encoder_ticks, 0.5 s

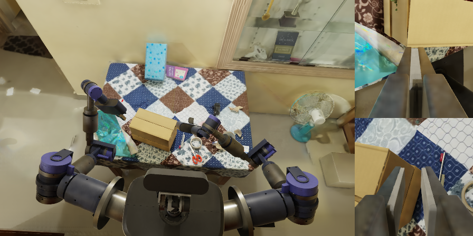R joints 140 -82 -130 -101 22 99 68, 466 -26 236, 54 28 -80, 1 -95 -32, 13. L joints 46 85 -94 -101 -38 136 -27, 463 334 273, -3 -39 -92, -20 -90 38, 0. Camera -133 -1 1391, 49 2 -87, 7 -100 2
3645,1120,568,898,2295,3178,2824,13,2575,3018,977,894,1619,3597,1740,0

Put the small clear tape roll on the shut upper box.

3545,1275,467,847,2262,3030,2674,35,2657,2910,966,747,1614,3629,1717,0
